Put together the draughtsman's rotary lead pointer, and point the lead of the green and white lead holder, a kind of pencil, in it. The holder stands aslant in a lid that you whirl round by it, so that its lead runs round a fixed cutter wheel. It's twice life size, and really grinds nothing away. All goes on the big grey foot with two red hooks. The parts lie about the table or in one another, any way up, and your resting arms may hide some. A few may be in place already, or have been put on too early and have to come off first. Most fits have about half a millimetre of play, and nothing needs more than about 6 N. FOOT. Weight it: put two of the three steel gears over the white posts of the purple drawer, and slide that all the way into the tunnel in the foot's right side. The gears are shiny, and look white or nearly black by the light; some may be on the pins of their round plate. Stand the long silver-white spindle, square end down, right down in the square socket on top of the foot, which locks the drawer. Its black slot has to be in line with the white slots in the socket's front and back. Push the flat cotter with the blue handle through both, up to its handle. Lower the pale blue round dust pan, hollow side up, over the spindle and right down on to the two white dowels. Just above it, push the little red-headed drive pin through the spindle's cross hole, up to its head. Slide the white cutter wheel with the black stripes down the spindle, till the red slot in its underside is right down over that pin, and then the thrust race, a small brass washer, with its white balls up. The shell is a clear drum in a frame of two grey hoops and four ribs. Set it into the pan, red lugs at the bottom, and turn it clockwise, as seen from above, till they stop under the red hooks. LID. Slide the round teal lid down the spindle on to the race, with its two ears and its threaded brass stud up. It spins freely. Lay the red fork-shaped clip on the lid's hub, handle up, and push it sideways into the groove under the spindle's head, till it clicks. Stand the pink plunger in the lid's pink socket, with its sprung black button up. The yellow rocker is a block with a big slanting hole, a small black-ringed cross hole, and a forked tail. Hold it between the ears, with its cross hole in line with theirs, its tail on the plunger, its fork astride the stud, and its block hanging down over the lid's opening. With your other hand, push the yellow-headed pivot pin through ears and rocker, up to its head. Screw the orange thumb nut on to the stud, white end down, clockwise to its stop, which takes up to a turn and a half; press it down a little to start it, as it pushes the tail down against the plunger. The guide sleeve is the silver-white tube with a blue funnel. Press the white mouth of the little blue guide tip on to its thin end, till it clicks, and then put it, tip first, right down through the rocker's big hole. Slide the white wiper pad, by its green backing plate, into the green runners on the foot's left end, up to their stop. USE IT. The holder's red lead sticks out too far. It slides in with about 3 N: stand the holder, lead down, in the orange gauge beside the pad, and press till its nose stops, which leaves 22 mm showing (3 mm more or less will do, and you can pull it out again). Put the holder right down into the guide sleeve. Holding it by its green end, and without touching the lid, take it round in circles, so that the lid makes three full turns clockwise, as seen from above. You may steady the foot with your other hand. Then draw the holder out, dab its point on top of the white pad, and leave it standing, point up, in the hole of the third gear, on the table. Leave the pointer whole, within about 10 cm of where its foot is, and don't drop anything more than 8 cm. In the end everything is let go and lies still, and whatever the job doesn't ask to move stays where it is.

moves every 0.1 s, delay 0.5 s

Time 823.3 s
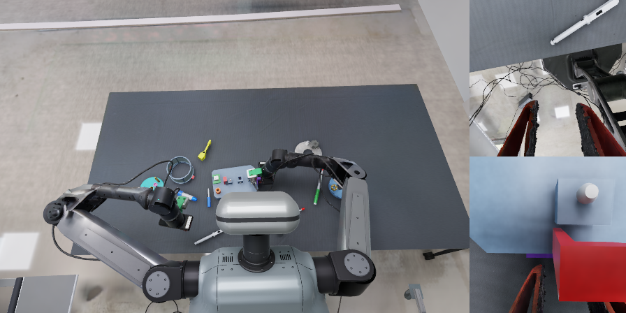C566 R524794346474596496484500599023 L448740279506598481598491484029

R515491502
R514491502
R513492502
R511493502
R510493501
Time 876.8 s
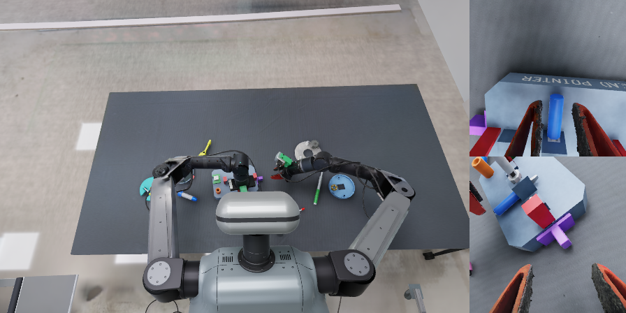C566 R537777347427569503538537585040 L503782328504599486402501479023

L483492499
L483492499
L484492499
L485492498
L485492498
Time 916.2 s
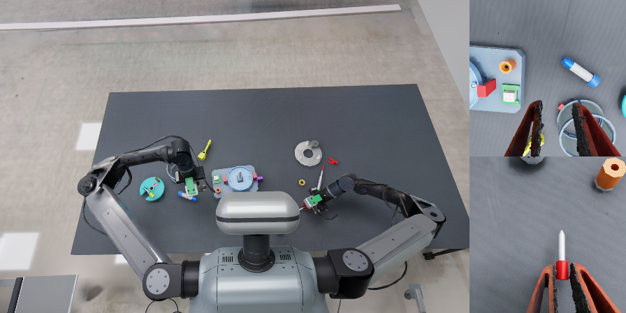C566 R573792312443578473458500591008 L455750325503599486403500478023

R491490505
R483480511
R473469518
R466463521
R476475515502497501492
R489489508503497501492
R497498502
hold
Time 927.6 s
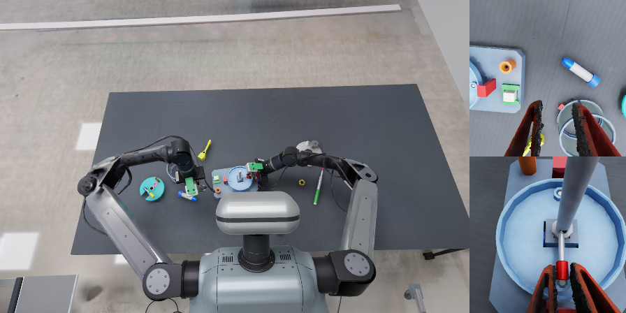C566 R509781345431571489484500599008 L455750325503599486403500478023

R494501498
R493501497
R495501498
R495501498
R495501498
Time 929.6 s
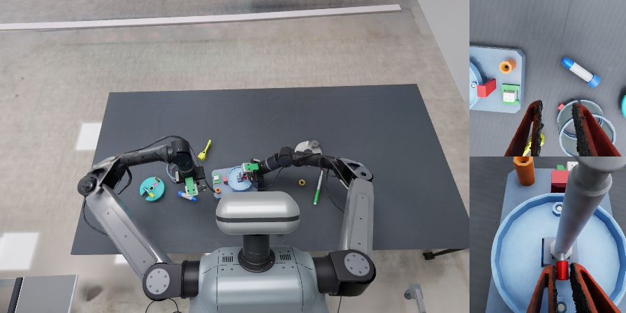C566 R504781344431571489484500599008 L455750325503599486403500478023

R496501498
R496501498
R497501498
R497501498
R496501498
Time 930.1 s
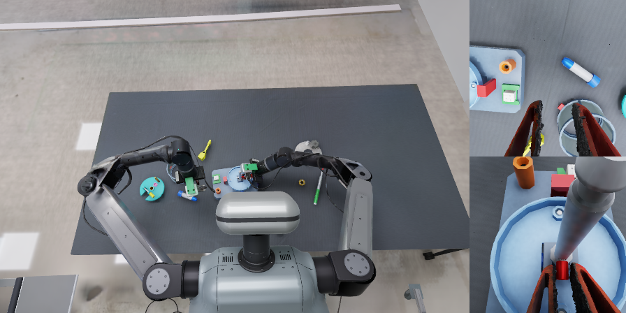C566 R503781344431571489484500599008 L455750325503599486403500478023

R497501498
R500500500
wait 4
R499500500
R498500500
R497500499
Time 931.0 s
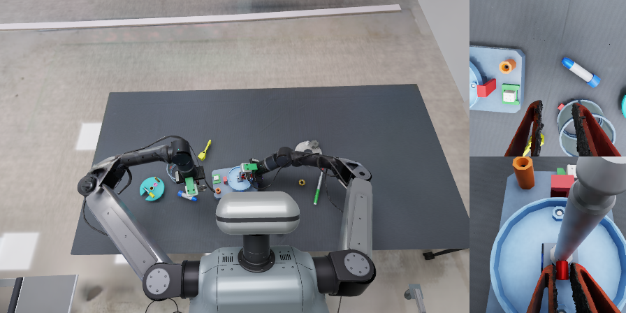C566 R503781344431571488484500599008 L455750325503599486403500478023

R497500499
R497500499
R497500499
R498500499
R498500499
R497500499
R497500499
R498500499
R498500499
hold
R499500499501500500514
R499500499501500500508
hold
R502499502
R503499502
R503499502
R511488502
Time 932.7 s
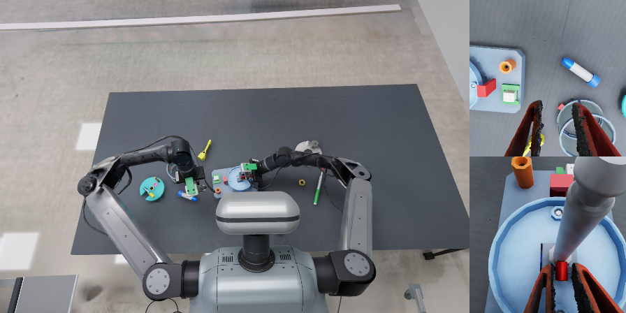C566 R503781344431572489484500599010 L455750325503599486403500478023

R519477503
R526464499500501500540
R527457492501501499540
R529455482502501499535
R530456476502501500516
R530459475502500500506
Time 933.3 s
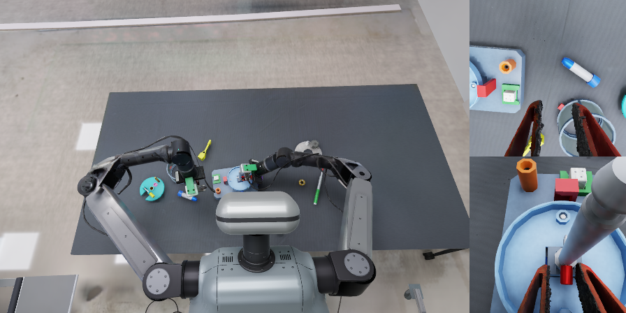C566 R502781343431571488483500599016 L455750325503599486403500478023

R529461477
R519476489
R510490499
R504499503
R502500501
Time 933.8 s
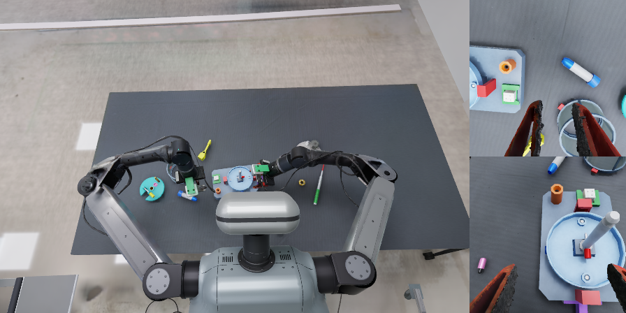C566 R514760333430571487483501599064 L455750325503599486403500478023

hold
R505507497
R515524488500498500500
R527546473499496500500
R539563456498495500500
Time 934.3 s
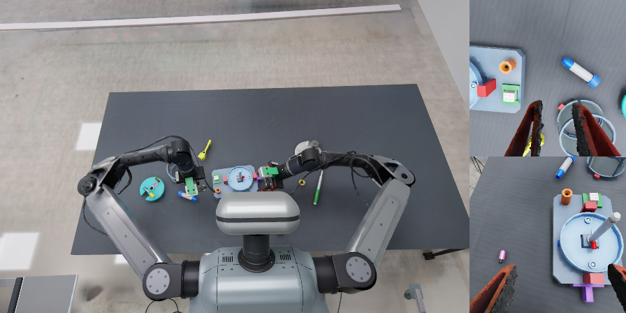C566 R520751329430571488483499599064 L455750325503599486403500478023

R547570441497494500500
R550567430495495500500
R548558428495496499500
R540543435496496498500
R527526454496498498500
R513511478497500499500
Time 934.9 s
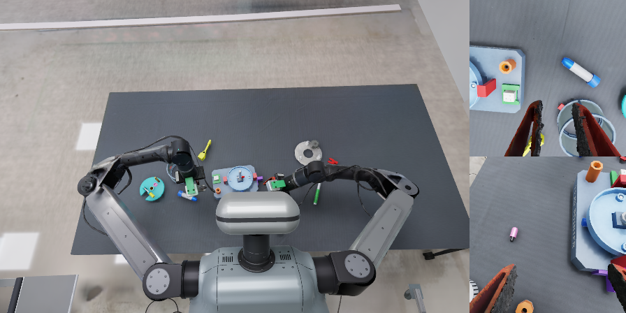C566 R528765321431571486476496597064 L455750325503599486403500478023

R504504493
hold
hold
hold
R496504499
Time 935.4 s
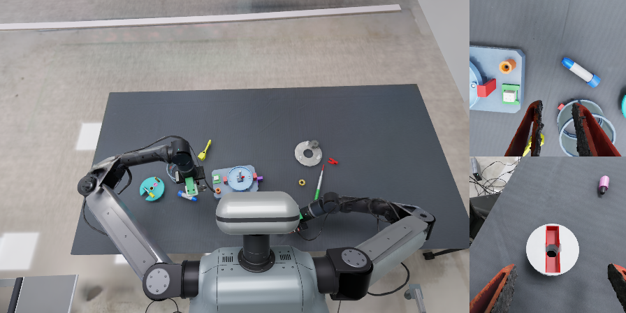C566 R548789292434571476466500594064 L455750325503599486403500478023

R492508498
R488510496
R486511495
R491507497
R491507497
R490510497
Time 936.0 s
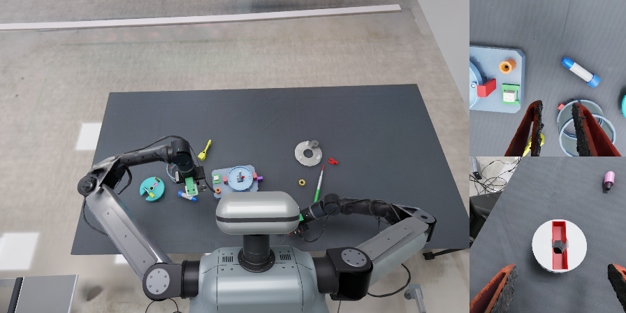C566 R548790291434571477466499594064 L455750325503599486403500478023

R490509496
R493504497
R497502499
R499501501499501500460
R499501501499501500460
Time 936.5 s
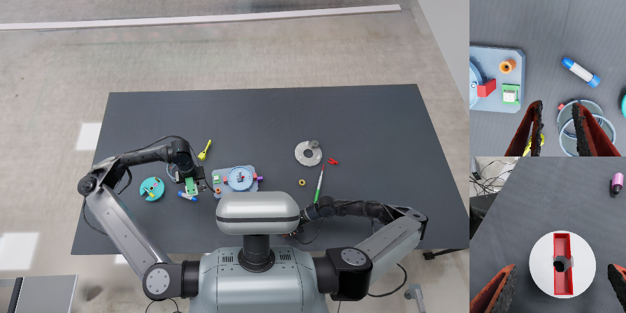C566 R544794290434571476466499594064 L455750325503599486403500478023

R499501500500500500460
R500501500500500500460
R500501500500500500460
R500501500500500500460
R500492500
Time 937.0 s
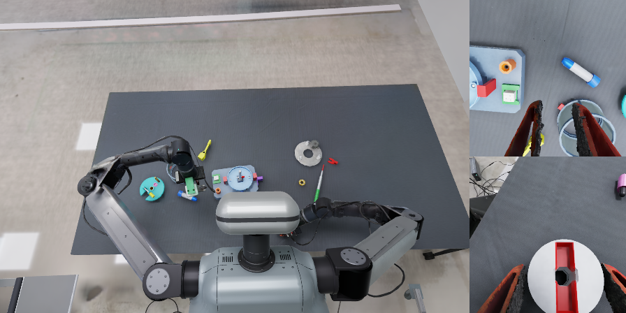C566 R542796289434571476466500594049 L455750325503599486403500478023

R500484500
R500474502
R500465506
R498465517
R497467526
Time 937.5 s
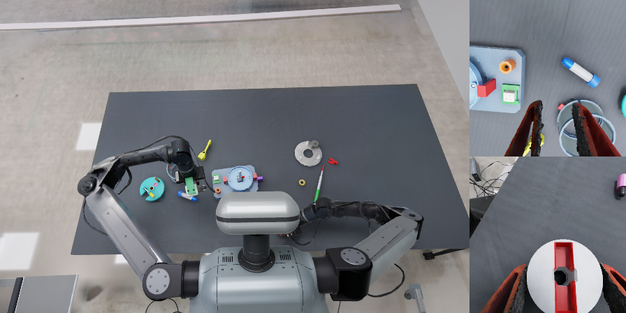C566 R542796289434571476466500594048 L455750325503599486403500478023

R497479521
R498490511
R499496503
R500497500
R499497499
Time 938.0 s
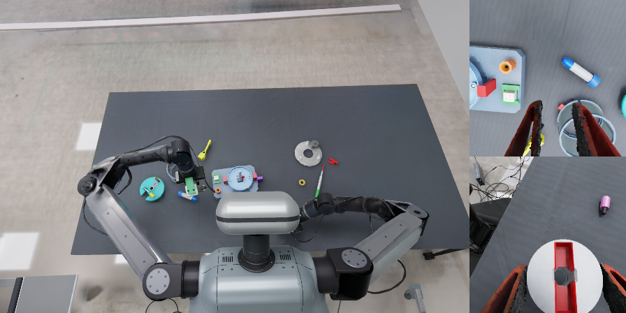C566 R541785291434571475466502594048 L455750325503599486403500478023

R500498500
hold
hold
hold
hold
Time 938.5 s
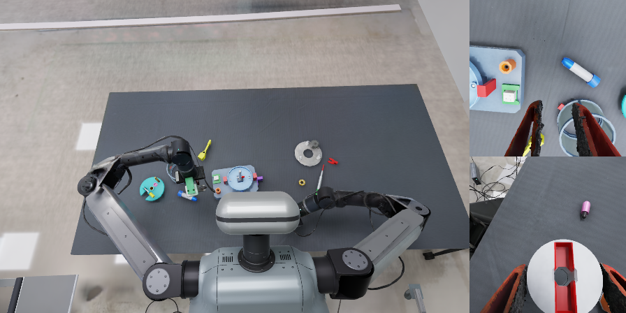C566 R541781295434571476466500594048 L455750325503599486403500478023

R500501500499501500490
R501503501496502499490
R501506502491505497490
R502509504487507495490
R501510504484508495490
R500511505481510494490
R499511506478512493490
R498510507475513492490
R496508507472514492490
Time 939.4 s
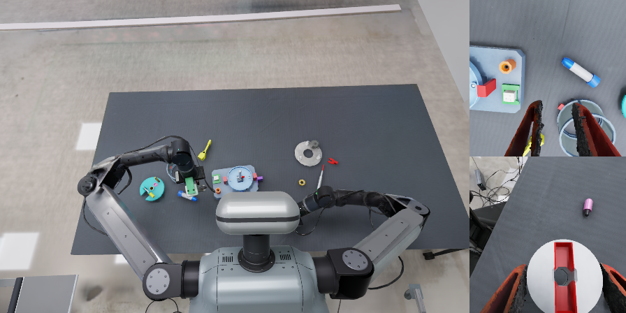C566 R541782295435571473471509595048 L455750325503599486403500478023

R494506509470514492490
R491503511469515492490
R488499513467516492490
R485494515465516493490
R483491519465516494490
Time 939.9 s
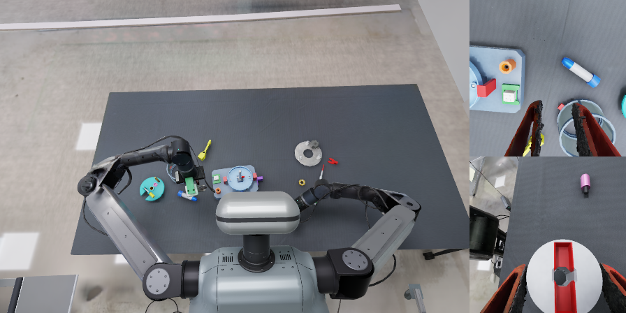C566 R542786297437566460495549587048 L455750325503599486403500478023

R481487523464516495490
R480483526464515496490
R480481531464514497490
R479478535465514499490
R480477538466513501490
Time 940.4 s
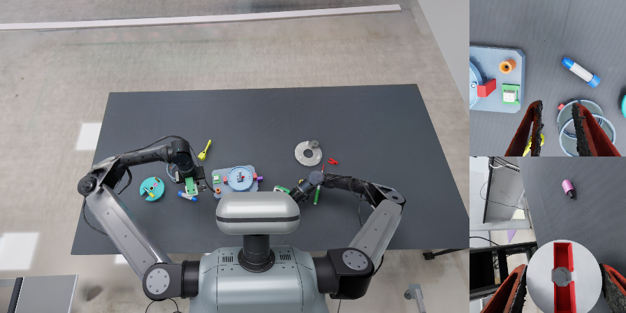C566 R538785303431547445527587540048 L455750325503599486403500478023

R482476540467512503490
R484476542468511504490
R486476543470510505490
R488476543473510507490
R492477542475509508490
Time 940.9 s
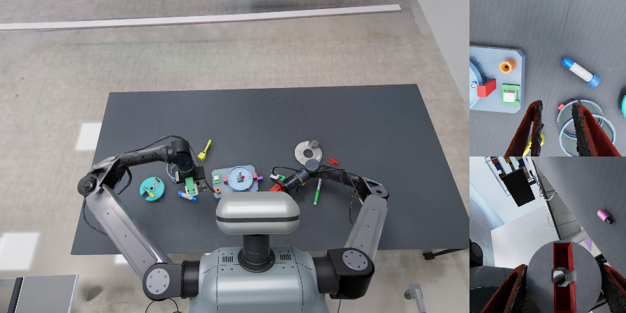C566 R530777316418519445537590476048 L455750325503599486403500478023

R495480539478507508490
R497482536481506508490
R498483532484506508490
R499486527487505507490
R501489521490503506490
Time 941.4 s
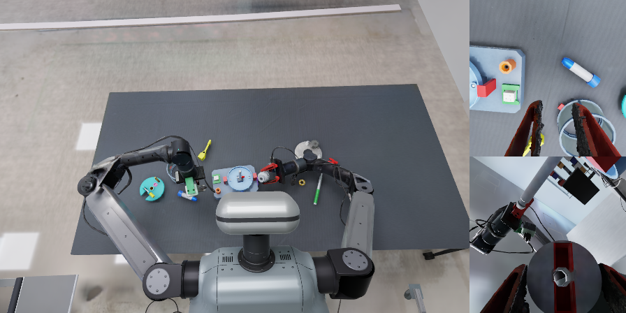C566 R524764338408487463521562424048 L455750325503599486403500478023

R501491515493502505490
R499494508496501503490
R499496503
R499498501
R500498500
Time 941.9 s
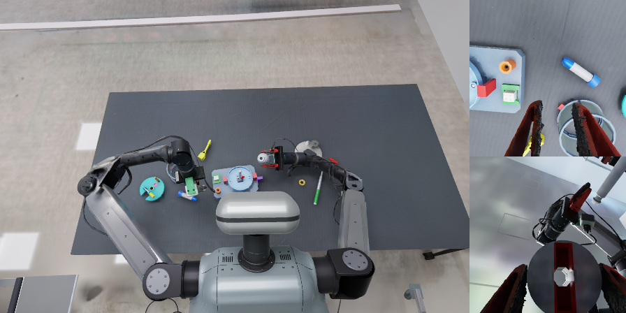C566 R523755357407466485504532405048 L455750325503599486403500478023

R500498500
hold
hold
hold
hold
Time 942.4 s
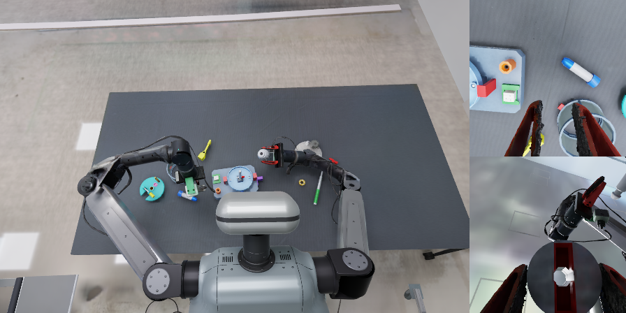C566 R523754360408462488501527404048 L455750325503599486403500478023

hold
hold
L500500500500500500521
L500500500500500500521
L500500501500500500512
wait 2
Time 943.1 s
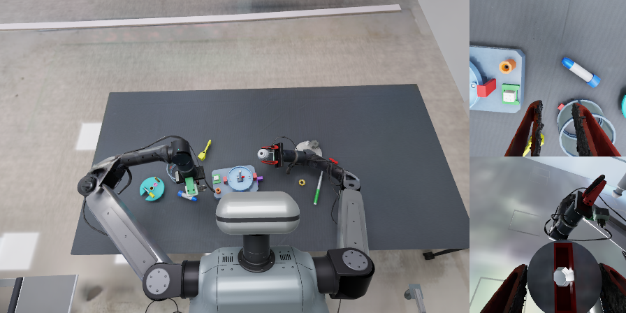C566 R523753360408462488501527404048 L455750325503599486403500478023

hold
hold
hold
hold
hold
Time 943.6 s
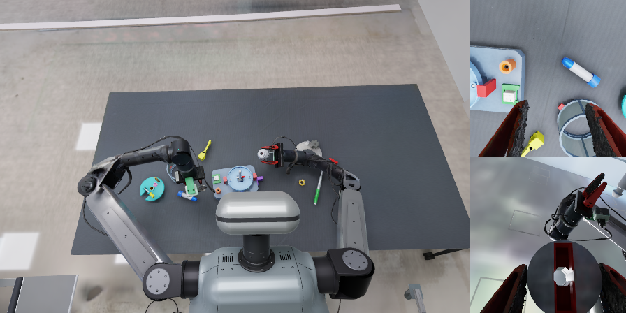C566 R523753360408462488501527404048 L455750325503599486402500478043

hold
L509500505500498498500
L533499519502492493500
L564498536504486487500
L591495547504482481500
L608490551503480478500
L612485548502481477500
L606483538501484478500
L586485526500488483500
L555490513499494489500
L525496504499498495500
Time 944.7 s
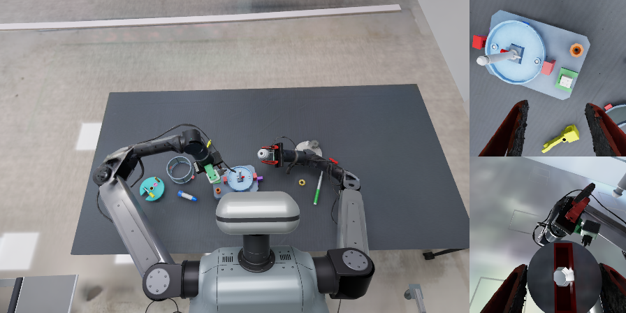C566 R523753360408462488501527404048 L480747342526596495413522455043

L506500500
hold
hold
hold
L501504500
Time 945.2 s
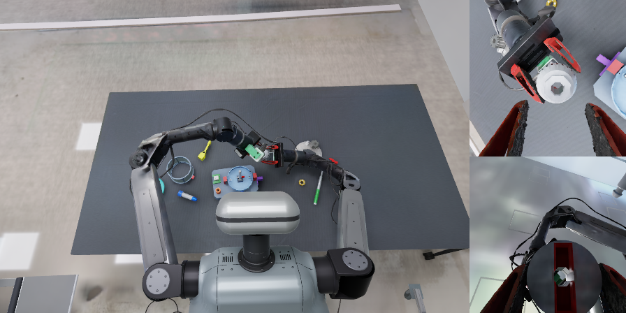C566 R523753360408462488501527404048 L520740359553584506436545438043

L502507500
L503508500
L503507500
L503506500500500501500
L502505500
L503505500
L503505500
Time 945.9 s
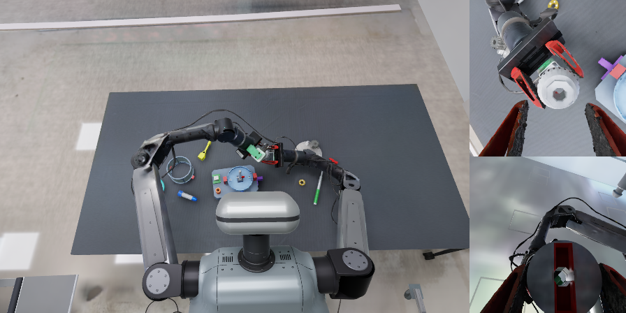C566 R523753360408462488501527404048 L521742359554584506437545437043

L502504500
L502503500
L503503500
L503503500
L503503499
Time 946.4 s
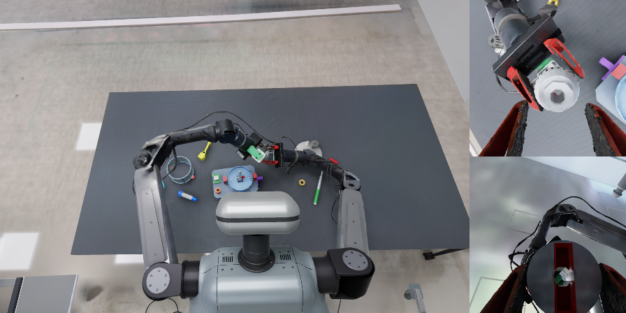C566 R523753360408462488501527404048 L521744359554584506437545437043

L503503500
L503503500
L503503500
L503503499
L502503499
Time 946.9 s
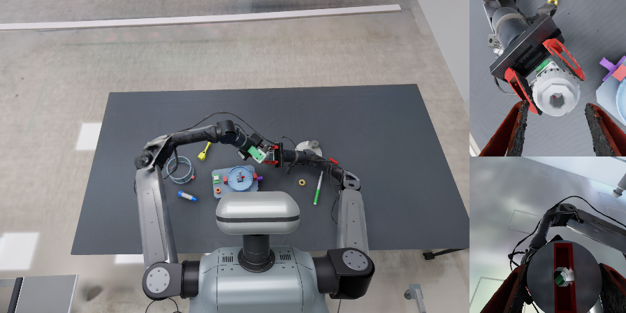C566 R523753360408462488501527404048 L522746359553584506437545437043

L503502500
L503503500
L503503500
L502503499
L502501500
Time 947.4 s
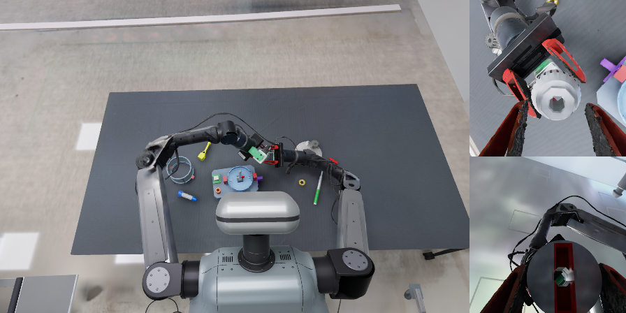C566 R523753360408462488501527404048 L522747359553584506437544437043

hold
L501501500500501500460
L501501499500501500460
L501501499500500500471
L501500499500500500475
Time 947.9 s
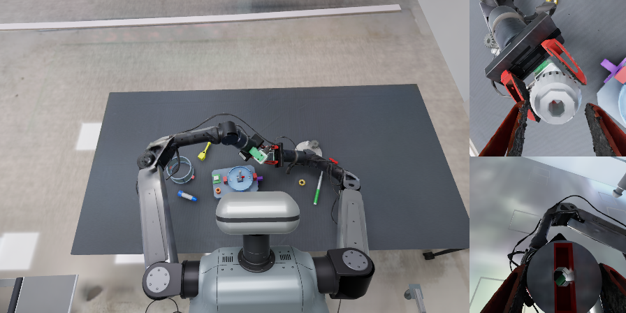C566 R523753360408462488501527404048 L523748360553585506437544436043

L501500499500501500475
L501500499500501500475
hold
hold
hold
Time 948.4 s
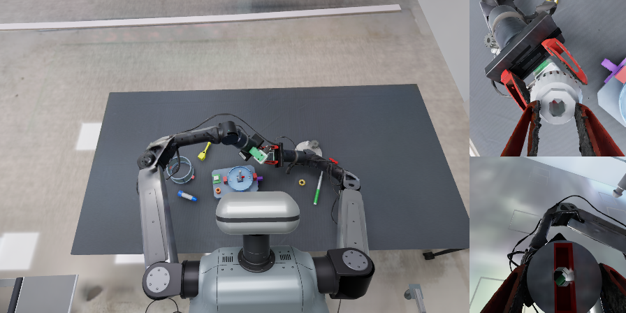C566 R523753361408462488501527404048 L523748360553585506437544436026

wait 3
R500500500500500500514
R500500500500500500512
R500500500500500500510
L499499502
L499499502
L499499502
R504503500 L499499502
R508504500 L499499501
R509505501
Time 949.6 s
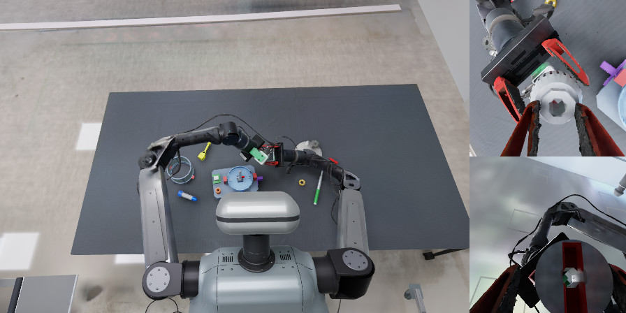C566 R523753361408461488501527404059 L524749359553585505436544436026

R509506501
R509506501
R505504500
R505504500
R506504500
R507505500
R506505500
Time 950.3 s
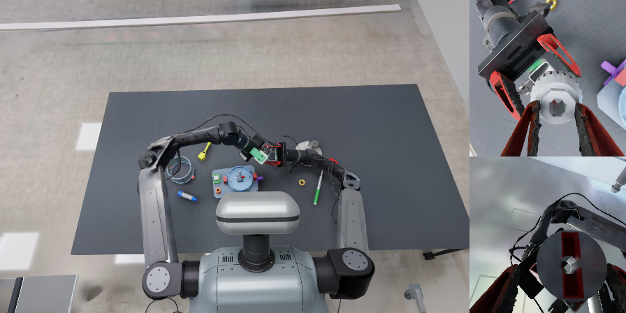C566 R526753361409461487501528404059 L524749359553585505436544436026

R505505500
R504504500
R503504499
R503504499
R503504499
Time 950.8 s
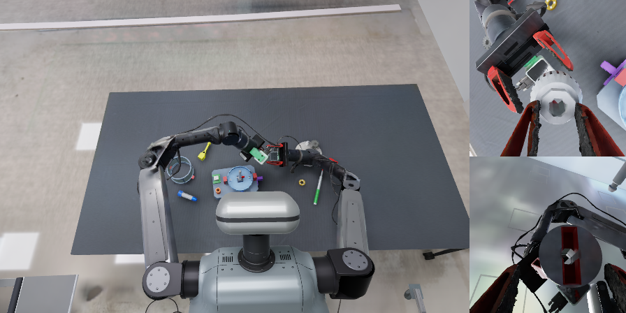C566 R529754362409461488501528404059 L524749359553585505436544436026

R503503499
R503503499
R503503499
R503504499
R503504499
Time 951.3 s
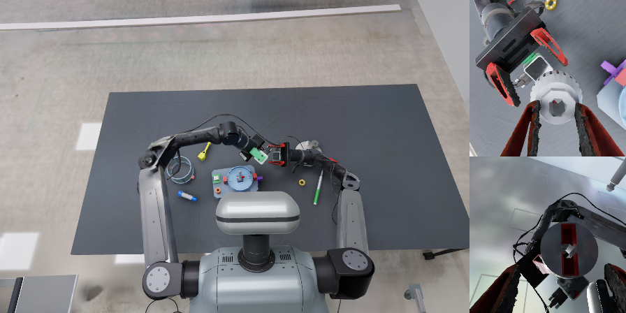C566 R531755362409461488501528404059 L524749359553585505436544436026

R503504499
R503503499
R502503499
R503503499
R502503499
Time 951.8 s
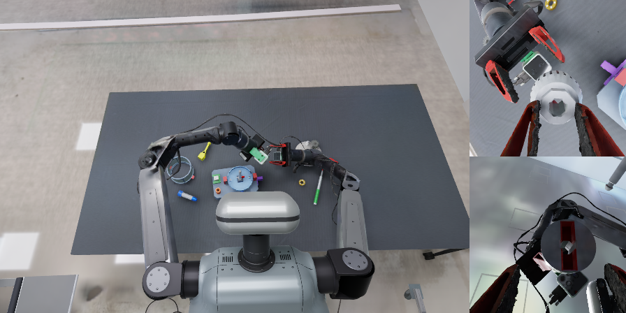C566 R532755362409461488501528404059 L524749359553585505436544437026

R501503499
R501503499
R500502499
R500502499
R500502499
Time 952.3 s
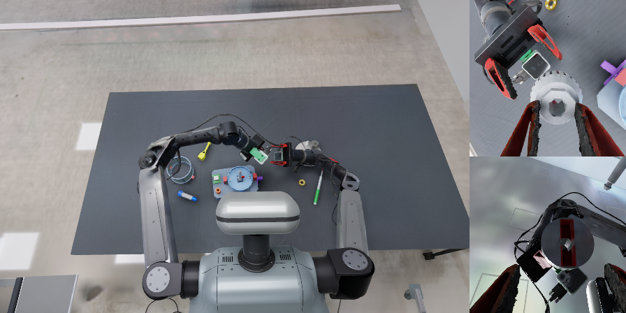C566 R533756362409461488501528404059 L524749359553585505436544436026

hold
hold
hold
hold
L500490500
L500480500
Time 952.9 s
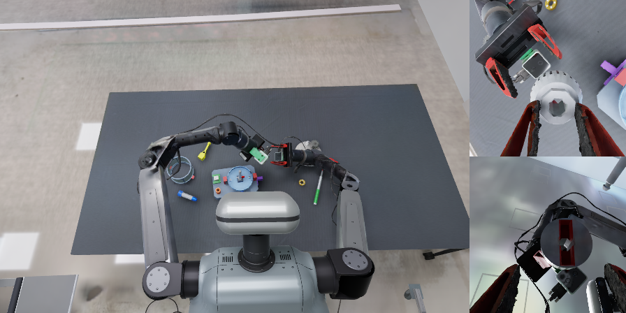C566 R533756362409461488501527404059 L524749359553585505436544436026

L500469501
L500466500
L500479500
L500494500
L500502499
L500503499
L500503499
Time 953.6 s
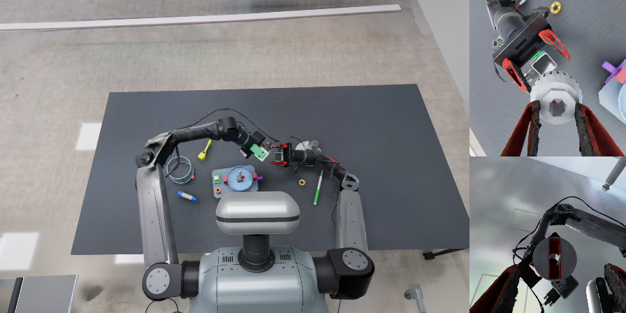C566 R533757362409461488501527404059 L524740359553585505436544436026

hold
hold
L493506495497498503490
L474517485491494511490
L454527473484491519490
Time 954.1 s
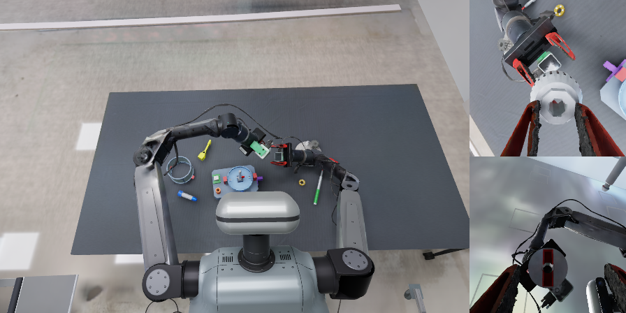C566 R533757362409461488501527404059 L524736360553585506436544437026

L442528467482489523490
L443522470484489522490
L461513479490493515490
L483504492496497506490
L496501497
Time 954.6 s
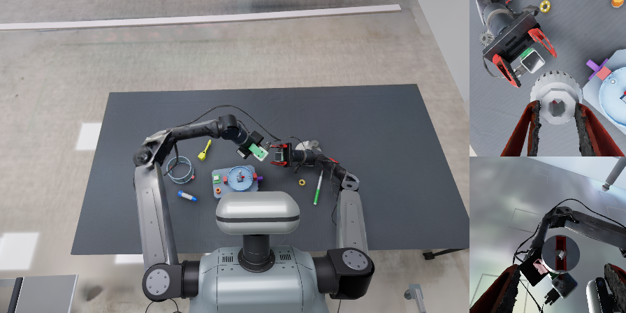C566 R533757362409461488501527404059 L518740355544590500436531430026

hold
hold
hold
L501500499
L504500499500501500490
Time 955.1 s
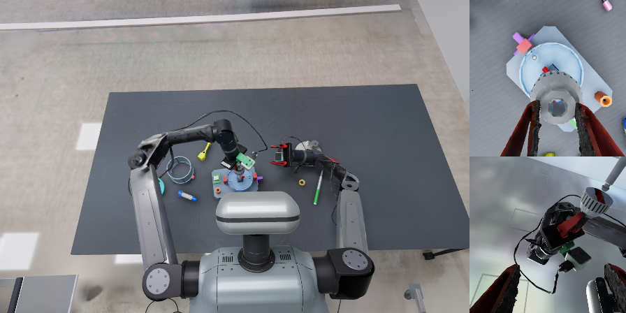C566 R533757362409461488501527404059 L499748344521597485442500419026

L505504500501501499490
L505507501
L503509502
L503510501
L502509502
L502510502
L502510501
L502510502
L502510502
L501510502
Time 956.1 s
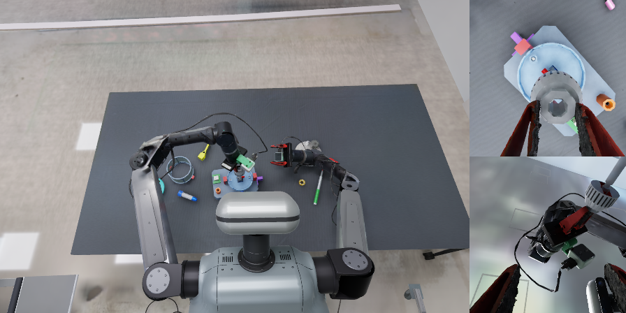C566 R533757362409461488501527404059 L499752344521597485442500419026

L501510501
L501510501
L501510502
L501510502
L501510502
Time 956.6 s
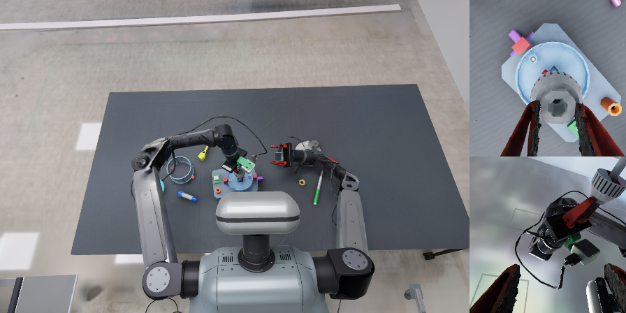C566 R533757362409461488501527404059 L500756344521597485442500418026

L501510502
L501511502
L501510502
L501506502
L501506501
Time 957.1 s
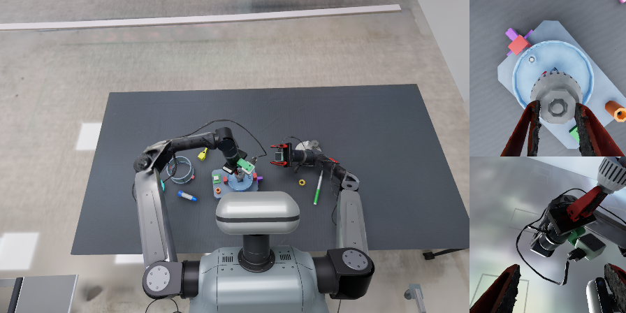C566 R533757362409461488501527404059 L500761344521597485442500418026

L500507501
L501506502
L501506502
L501506501
L500506501
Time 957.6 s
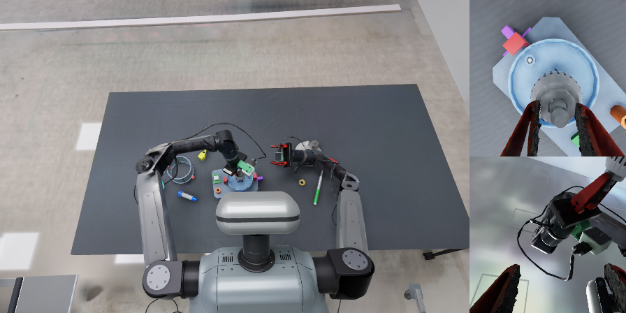C566 R533757362409461488501527404059 L500766344521597485442500418026

L500505502
L500505502
L500505502
L501504502
L501504501
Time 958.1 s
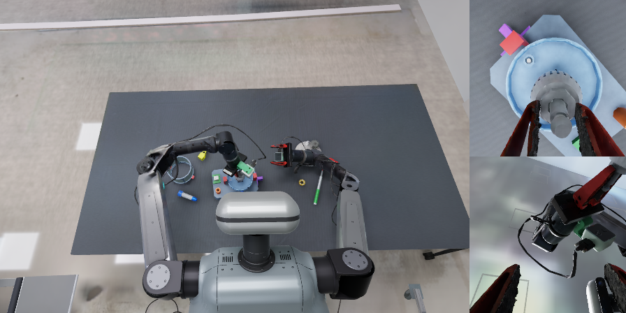C566 R533757362409461488501527404059 L500768344521597485442500418026

L500504501
L500503501
L500502502
L500503502
L501504502
